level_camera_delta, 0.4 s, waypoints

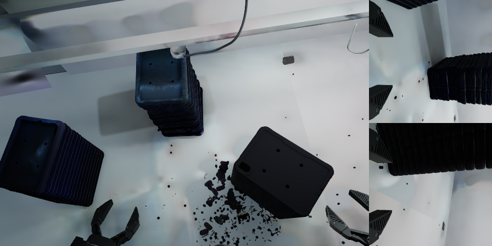R 351 885 107, -47 39 79, 86 -1 51, 81. L -295 879 99, 25 42 87, 96 0 -28, 81. Camera 960, -11 92 39, 99 12 0

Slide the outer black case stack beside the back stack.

R440535477505471505501 L395528460506490499499
